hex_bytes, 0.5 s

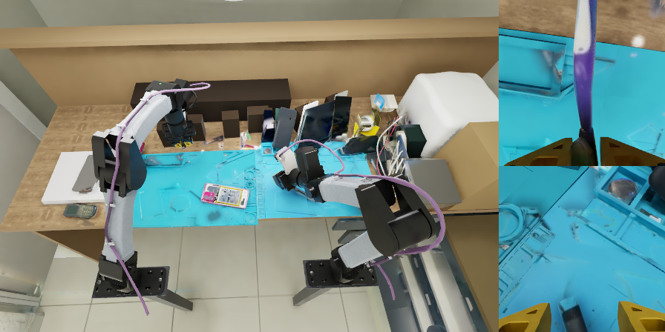R 112 795 477, -41 70 59, 79 -5 61, 35. L -232 743 565, -1 100 3, 97 0 22, 11. Camera 850, 0 84 54, 100 0 0

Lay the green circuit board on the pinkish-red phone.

9D2747A5369D7F49A99D485181E8847F58037FEFFF
